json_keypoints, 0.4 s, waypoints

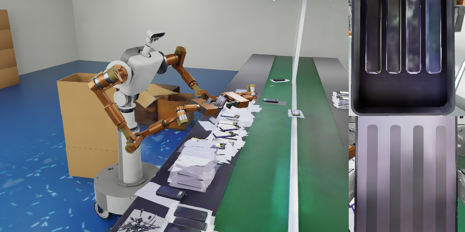R 693 17 318, 44 89 -11, 88 -46 -13, 64. L 714 48 342, -43 -90 9, 89 -44 -14, 84. Base. Camera 1337 -1647 896, -46 82 -34, 87 49 0
{"right": {"points": [640.0, -90.0, 331.8, 656.2, 35.8, 323.9, 730.0, -2.4, 312.7]}, "left": {"points": [765.0, 156.1, 330.9, 759.9, 25.5, 334.5, 667.6, 70.8, 349.4]}, "base": [0.0, 0.0, 0.000]}

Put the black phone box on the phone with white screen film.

{"right": {"points": [629.3, -121.9, 369.5, 653.6, -0.1, 361.0, 712.1, -30.5, 352.2]}, "left": {"points": [764.9, 156.0, 330.9, 759.8, 25.4, 334.5, 667.5, 70.7, 349.4]}}
